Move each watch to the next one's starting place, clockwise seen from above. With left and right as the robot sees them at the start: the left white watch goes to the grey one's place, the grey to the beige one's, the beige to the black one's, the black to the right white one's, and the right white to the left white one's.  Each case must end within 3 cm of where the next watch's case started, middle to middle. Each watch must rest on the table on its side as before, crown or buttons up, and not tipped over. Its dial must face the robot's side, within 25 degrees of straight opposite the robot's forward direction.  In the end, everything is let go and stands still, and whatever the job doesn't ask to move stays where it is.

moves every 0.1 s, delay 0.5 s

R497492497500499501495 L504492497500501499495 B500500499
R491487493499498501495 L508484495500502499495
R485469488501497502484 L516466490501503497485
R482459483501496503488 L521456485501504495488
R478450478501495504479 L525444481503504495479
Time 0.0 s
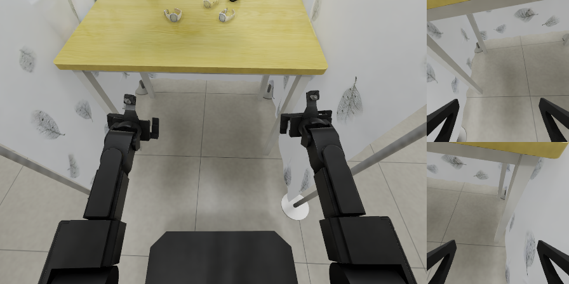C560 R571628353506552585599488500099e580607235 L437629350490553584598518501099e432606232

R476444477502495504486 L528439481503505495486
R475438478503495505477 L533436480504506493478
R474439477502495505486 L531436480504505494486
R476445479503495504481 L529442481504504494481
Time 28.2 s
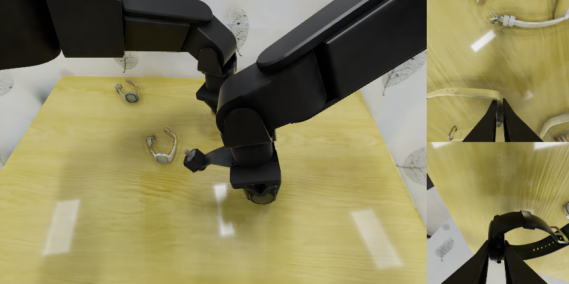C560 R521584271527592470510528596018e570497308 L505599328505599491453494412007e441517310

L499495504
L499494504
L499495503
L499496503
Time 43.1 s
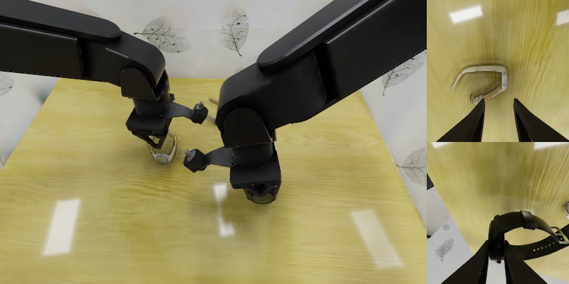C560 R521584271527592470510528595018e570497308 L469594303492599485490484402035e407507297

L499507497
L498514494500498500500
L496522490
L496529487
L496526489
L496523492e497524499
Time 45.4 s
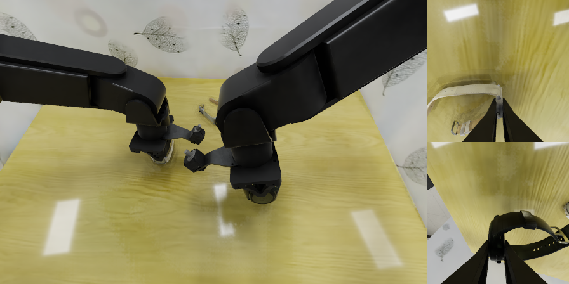C560 R521584271527591470510528595018e570497308 L467603298491598483492482402007e405516296

L500494505
L500494505
L500494504
L500495503
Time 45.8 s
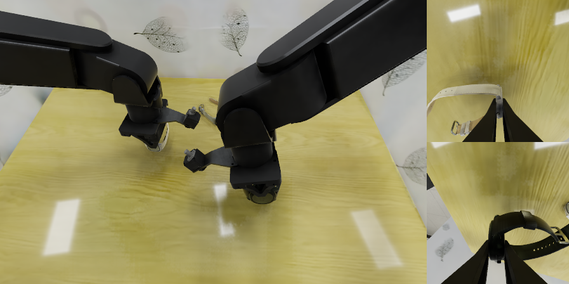C560 R521584271527591470510528595018e570497308 L466596301492598484491483402007e403511294

L500497502
hold
hold
L495499508
L491500516500499500494
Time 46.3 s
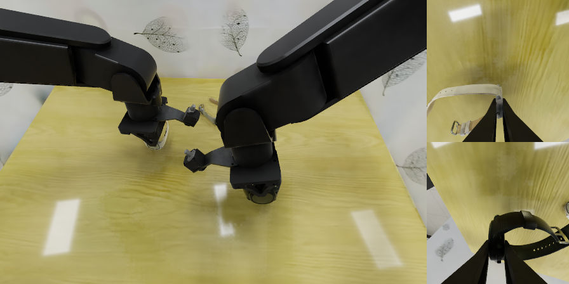C560 R521584271527591470510528595018e570497308 L465595302492598485491484402007e403510294

L481502533501496500494
L475503543501496500494
L467504555502494501494
L465504560502493501494
L463504564502493502494
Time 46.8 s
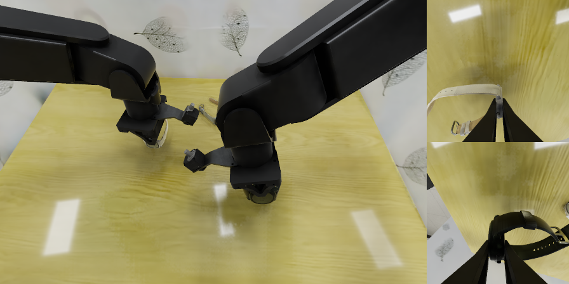C560 R521584271527591470510528595018e570497308 L464594303492598484490483402007e403510294

L464505564502494502494
L470507560502495502494
L472510554501494502494
L478524535500495502494
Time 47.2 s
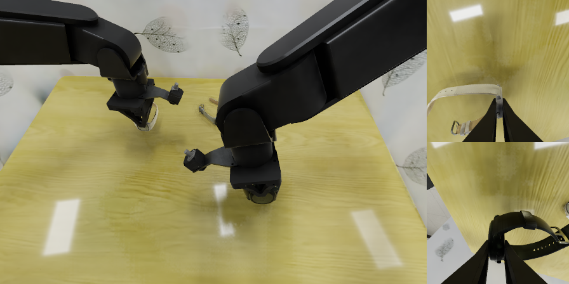C560 R521584271527591470510528595018e570497308 L455595318494598483492482402007e403509294

L486533521499496502494
L497531504
L502525501e507521504
L504517498
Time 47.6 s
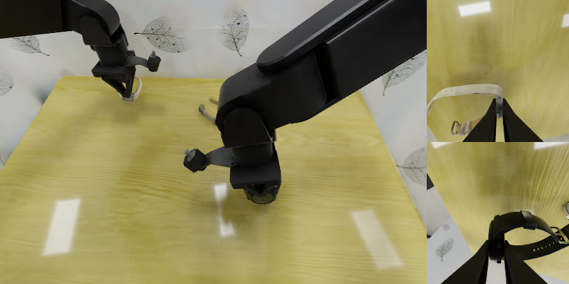C560 R521584271527591470510528595018e570497308 L441594341495599485497485401007e408510297

L505516497
L504513496499501500524
L506511497499501500524
L505509496499501501519
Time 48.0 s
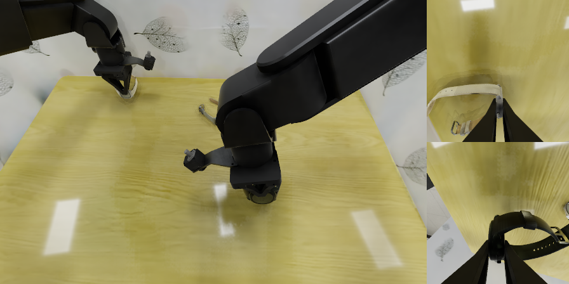C560 R521584271527591470510528595018e570497308 L436602350494599485502485401007e414517301

L504509495
L505509495
L505509494498502500500
L505508496
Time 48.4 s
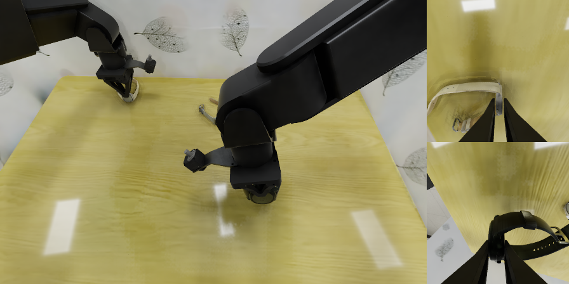C560 R521584271527591470510528595018e570497308 L435605350495599485502486401019e414520301

L503504498
L502501499
hold
hold
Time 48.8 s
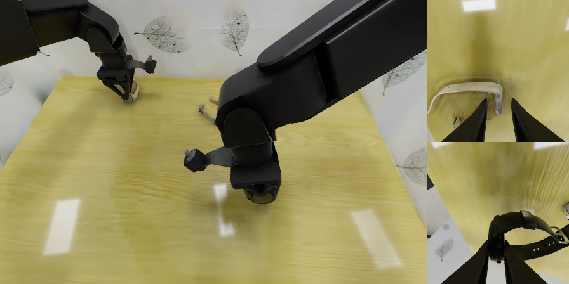C560 R521584271527591470510528595018e570497308 L436606350495599485502486401029e414520301

R502500510 L500491501
R503501520 L501481503
R507502544 L507464502500501500500
R511502562502504500490 L512448502502503500500
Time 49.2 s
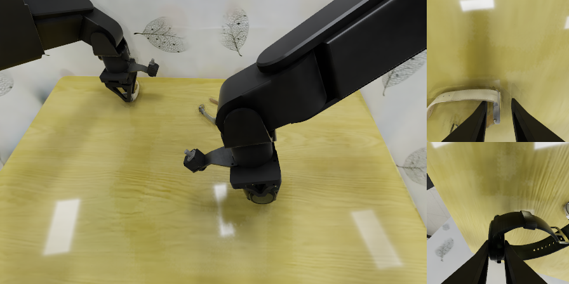C560 R521584271527591470510528595018e570497308 L436607349494599485501485401029e415521302

R516501576504506500490 L529460484503508500500
R518501579504506500490 L542481464501511500500
R522501579503506500490 L549499444497514499500
R525501579503506499490 L552501443498514500500
R530502577503507499490 L553497448499513499500
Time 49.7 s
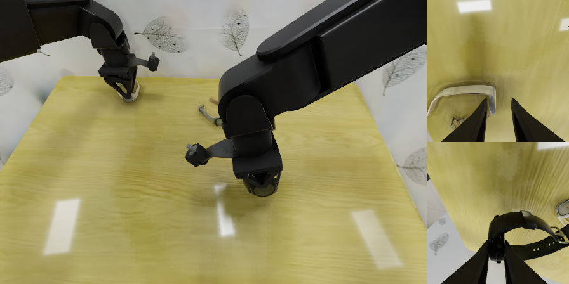C560 R523584277529591469504531595018e573497307 L440600349495598483501483402029e415518302

R532503576503507499490 L554495452499513499500
R535505568502507499490e496507503 L557494458499513499500
R534505562502507499490e491507504 L564494459499515499500
R527502547503506498490 L564494463500514499505e546491518
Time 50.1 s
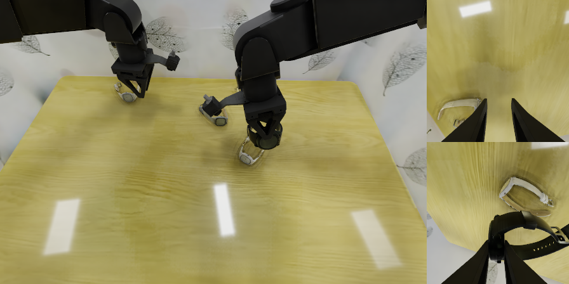C560 R529584303528591470503531595018e580498306 L456593338492599486491486401029e413510300

R516502534502505500490 L562496465499514499505e552490517
R509503515 L560495469500514501500
R504503508501503499490e493499501 L561495473501513501500
R501501503e493495501 L556496476500512500500
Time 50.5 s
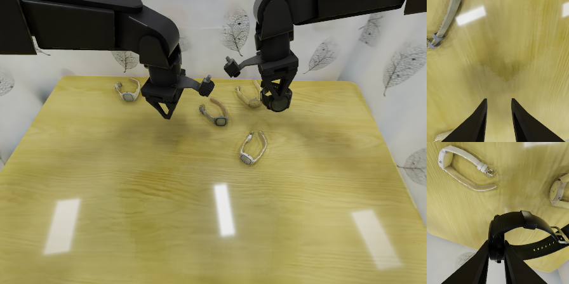C560 R541584329528591470504530595018e581500306 L476594321491599486479485404029e419510303

R502500502 L552497478500510500500
R501495505 L538497488501505500500e542491501
R502495505 L527499494500502499500e532490499
R502497504 L508498503
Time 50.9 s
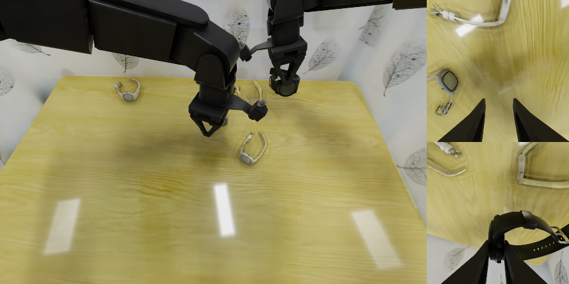C560 R547585339527592471508528596018e579502307 L501594309489599488463484409034e439509309

R501498502 L500496508
L498497508
L498497507
L497497508
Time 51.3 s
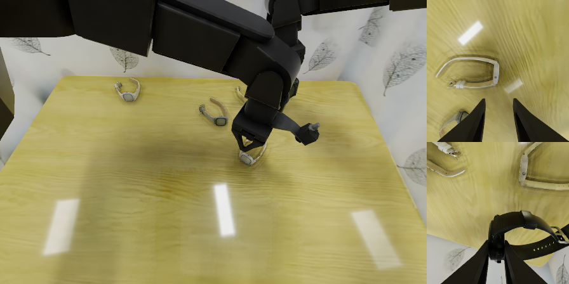C560 R547586338528591470508529595018e577502307 L520593299488599488450484415034e457509311

L497497507
L498497506
L500498503
hold
hold
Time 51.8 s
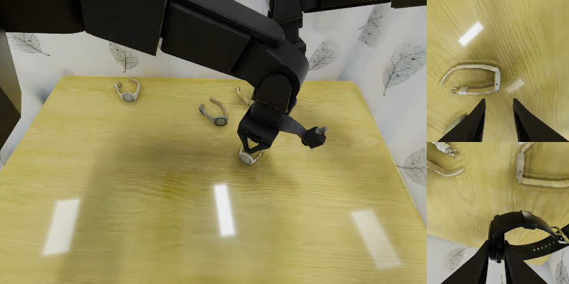C560 R547585339528592471509528596018e577501307 L521593298488599489450484415034e460508311

hold
hold
L500506498500504500500
L500513497500507500500
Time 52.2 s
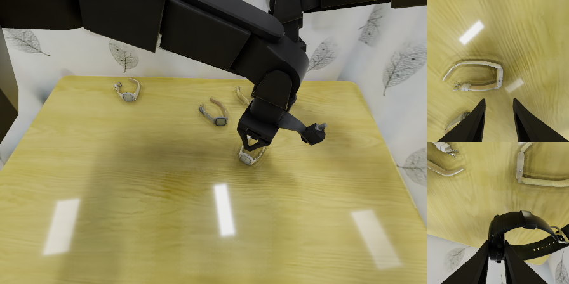C560 R547585339528592471509528596018e577501307 L521592300488599489450485414034e460507311

L500522495500509501500
L502529490499509501500
L501530488498505500500
L499525490e498529502
L498519495e495525501
L500518493
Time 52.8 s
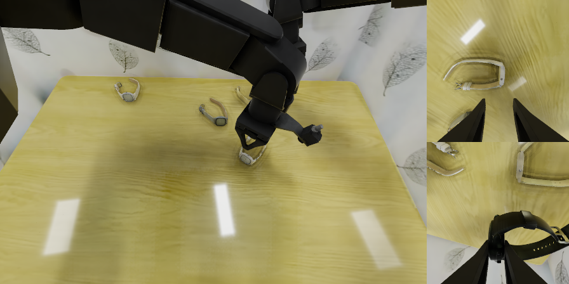C560 R547585339528592471509528596018e577501307 L520594301487599492446486417034e461507311

L501510496499500499466
L501505498499500500466
L500504498499500500481
L501504497499500499494
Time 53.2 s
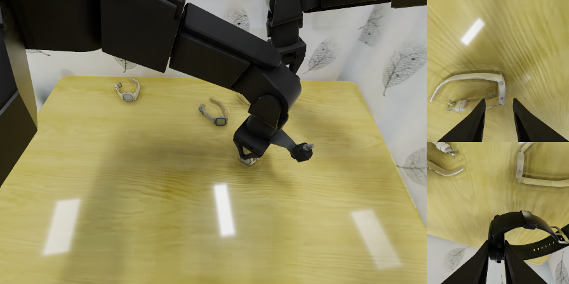C560 R547585339528592471509528596018e577501307 L520603299485599493441485420034e463514311

L501503497499500499494
L501504497499500500494
L500497497
L500489497
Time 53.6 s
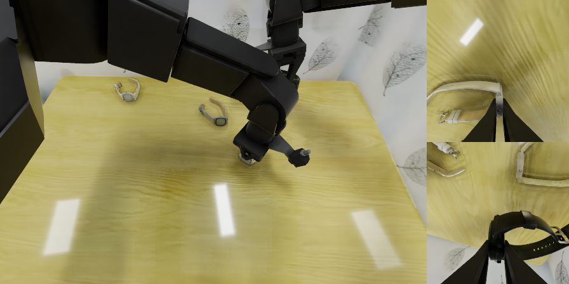C560 R547585339528592471509528596018e577501307 L520606298485599492441485421007e463518312

L496476498
L490466499
L487466502
L486473500501502498494
L491486495
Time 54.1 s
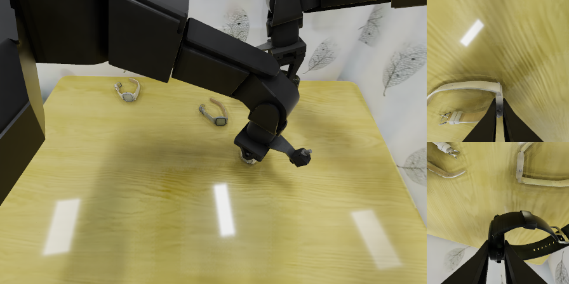C560 R547585339528592471509528596018e577501307 L521606298486599492441485421007e462517312

L496491495e498488499
L501493496e503489499
L500492497501503501494
L499495496
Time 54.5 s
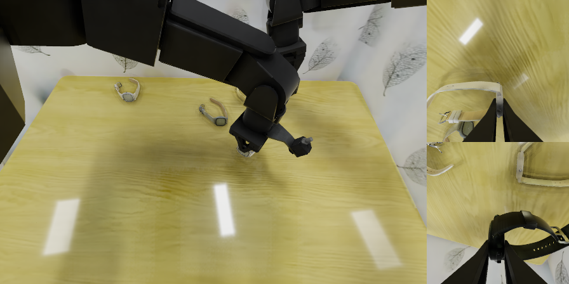C560 R547585339528592471509528596018e577501307 L517597299485599491443484420007e458511312

L499495496
L500496498
L500497498
hold
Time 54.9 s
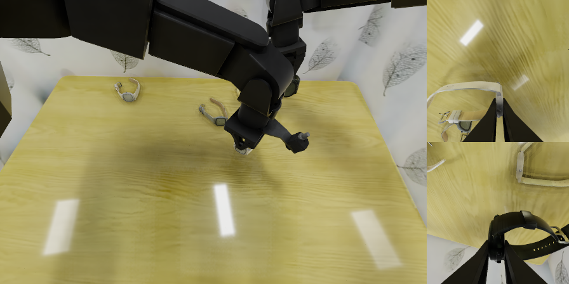C560 R547585339528592471509528596018e577501307 L516595299487599491443485419007e456509311

hold
hold
hold
hold
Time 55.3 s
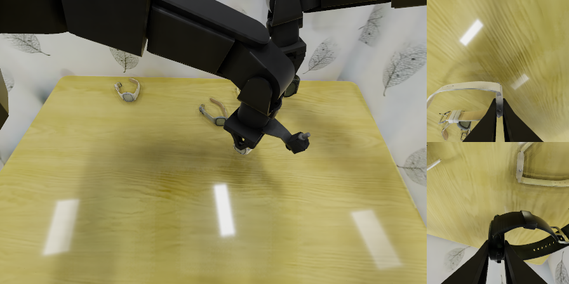C560 R547585339528592471509528596018e577501307 L515594299487599491442485420007e456508311

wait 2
L490501500500496500494
L480501500500492500494
L458502499500485500494
L441504503500478500494
L429504501499476500494
L429504499499475500494
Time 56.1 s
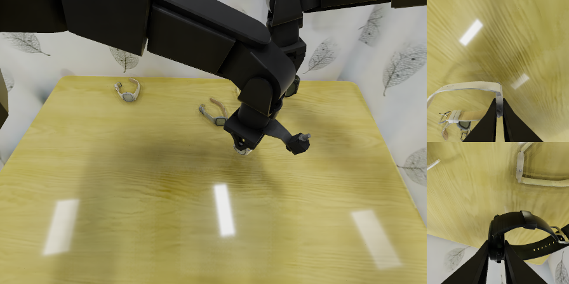C560 R547585339528592471509528596018e577501307 L515594298486599491442485420007e454507311

L430504498499475500494e419509470
L432505498500475500494e422512464
L452516496499482499494
L471524494498490499494
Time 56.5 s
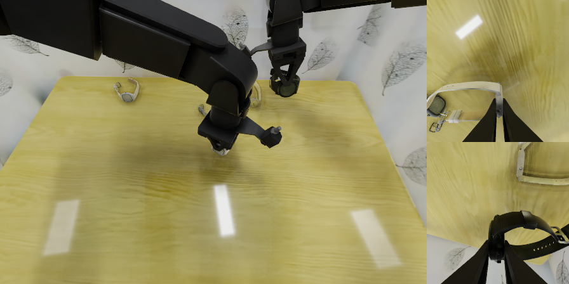C560 R547585339528592471509528596018e577501307 L499595299488599489461485409007e439507309

L490526495498496499494
L493524498e493525497
L495520500e495523497
L496517503500497500494
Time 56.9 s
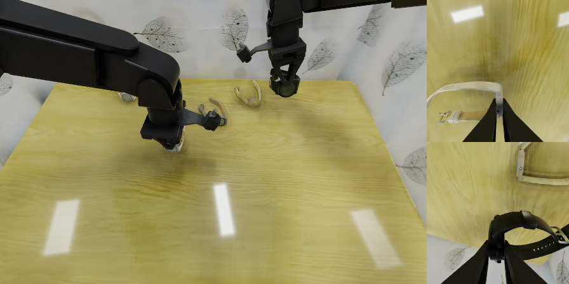C560 R547585339528592471509528596018e577501307 L472596300492599486495486401007e411509299

L495509506501497501524
L494508505500497501524
L496507503500497500519
L496507503
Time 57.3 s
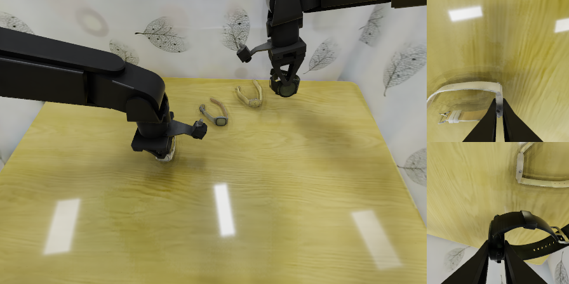C560 R547585339528592471509528596018e577501307 L469604297494598484498484401007e406514296

L496506502
L495506502
L496504503
L497502503
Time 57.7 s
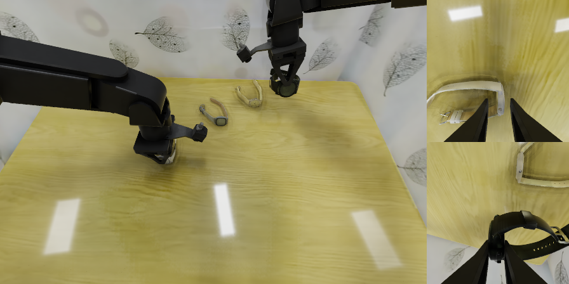C560 R547585339528592471509528596018e577501307 L469605298494599484498484401028e406517296

hold
hold
hold
hold
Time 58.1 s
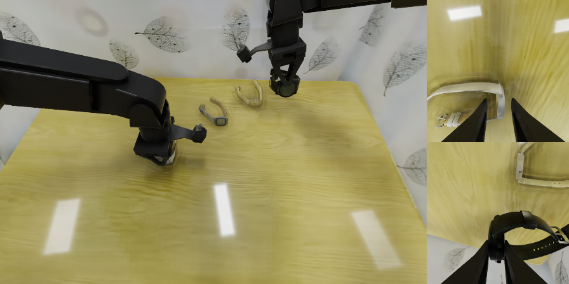C560 R547585339528592471509528596018e577501307 L468607298494598484499484401029e405518296

hold
L501490501
L501481503
R494502494500500501490 L501464510
R488503489501500501490 L500450520
R475505475502497502490 L489458541507501499500
R466507463502495503490 L479474554509501499500
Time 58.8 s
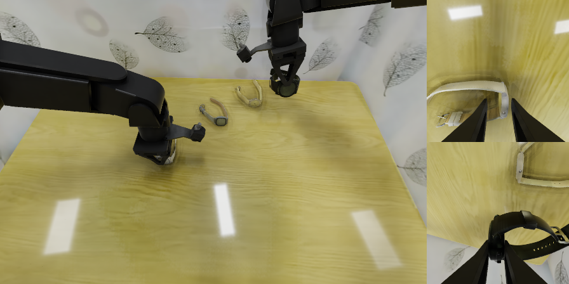C560 R547585339528592471509528596018e577501307 L468607298494599484500484401029e405518296

R461509450501494503490 L470487560508497500506
R458509445503494503490 L473488558507497500506
R461509437502492504490e501506501 L481488545506498500500
R464508432501491504490e501511502 L487490533505498500500
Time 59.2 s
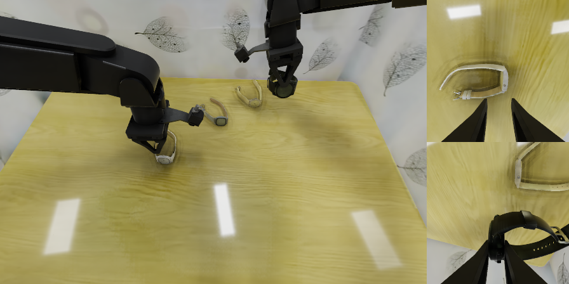C560 R544586338526593472512525596018e577500307 L467595302494598483499483401029e403512294

R473511432500493505490 L495492517503500500500
R482516432499493503490 L499493510
R489521451498494502490 L502493505
R493527466497494501490e497531505 L503493504
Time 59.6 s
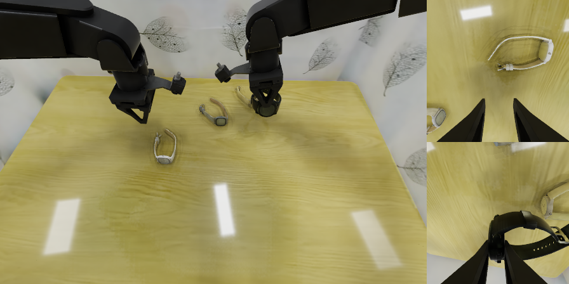C560 R532590324524595479512518598018e577498307 L458591321495599490498490400034e401507292

R496525481498497500490e500532504 L503492504
R497520485496498501490 L503492504
R496510493 L502494503
R498509496 L501498500
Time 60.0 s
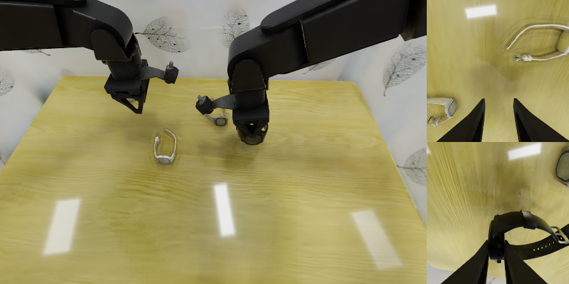C560 R522593305520597485508513599018e577501307 L455591326496600492500492400034e401507292

R499508497500500501523
R498507497500500501523e504513500 Le502495501
R498506496499500501520e504513500 Le502495501
R497505495
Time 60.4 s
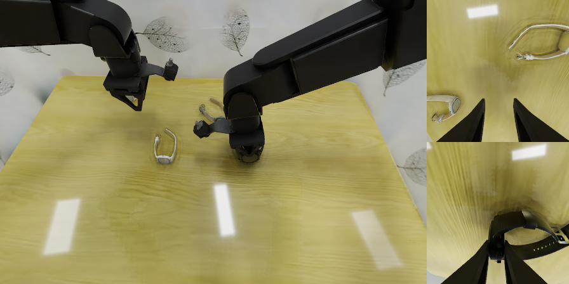C560 R522601299521596484504515599018e576510309 L455589327496600494500494400034e401506292

R499502499 L501502498
R499502499 L501503498
R499502499 L501503498
R500502499 L502502498
